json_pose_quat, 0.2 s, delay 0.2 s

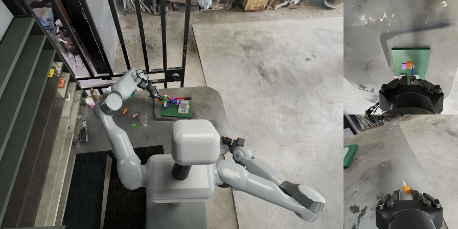R 330 -353 14, 67 8 -73, -11 -97 -21, 32. L 587 96 143, -10 -54 -84, 99 -13 -4, 7. Camera -184 39 1283, 49 -1 -87, -2 -100 0
{"right": {"position": [0.330, -0.353, 0.014], "rotation": [0.078, -0.927, 0.091, -0.357], "gripper": 0.032}, "left": {"position": [0.587, 0.096, 0.143], "rotation": [0.176, 0.717, 0.636, -0.226], "gripper": 0.007}}

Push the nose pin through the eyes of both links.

{"right": {"position": [0.332, -0.354, 0.014], "gripper": 0.000}, "left": {"gripper": 0.000}}
